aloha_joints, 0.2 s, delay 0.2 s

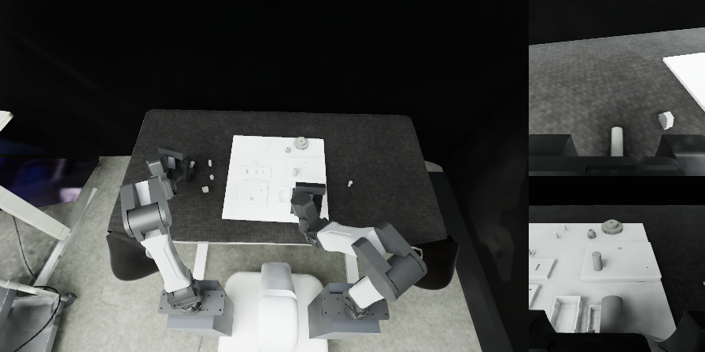R joints 35 90 30 25 33 21, 336 -108 41, 88 -5 -47, -6 -100 0, 49. L joints 19 117 57 26 30 17, 480 338 11, 85 -24 -48, -26 -97 2, 30. Camera -122 18 969, 52 2 -85, 3 -100 -1
[0.335, 2.041, 1.000, 0.460, 0.523, 0.301, 0.40, 0.617, 1.562, 0.526, 0.434, 0.584, 0.361, 0.66]

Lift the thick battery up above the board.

[0.327, 1.978, 1.019, 0.386, 0.513, 0.299, 0.40, 0.583, 1.665, 0.555, 0.532, 0.537, 0.324, 0.67]
